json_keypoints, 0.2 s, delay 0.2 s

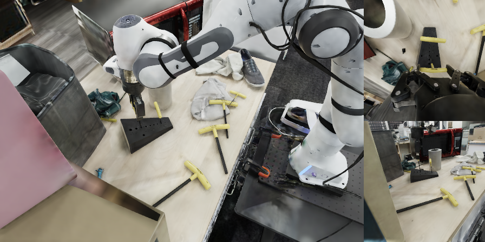R 644 201 140, 4 6 -100, -74 67 1, 80. Camera 246 659 824, 26 -56 -79, -90 -43 0
{"arm": {"points": [638.8, 194.2, 260.0, 681.0, 167.9, 139.9, 607.1, 234.8, 140.7]}}

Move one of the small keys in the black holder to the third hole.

{"arm": {"points": [637.2, 194.5, 254.7, 677.7, 171.4, 135.4, 611.4, 231.5, 134.8]}}
